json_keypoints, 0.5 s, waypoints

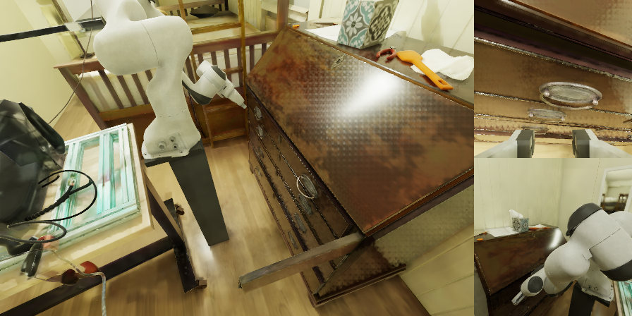R 333 261 227, 60 -29 -74, -3 -94 35, 31. Camera 64 -644 772, 15 70 -70, 95 -30 -9
{"arm": {"points": [260.2, 296.4, 316.0, 333.4, 285.2, 218.3, 331.9, 237.6, 235.8]}}

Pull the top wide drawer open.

{"arm": {"points": [302.9, 296.4, 278.4, 376.8, 285.8, 180.8, 375.1, 237.0, 198.7]}}
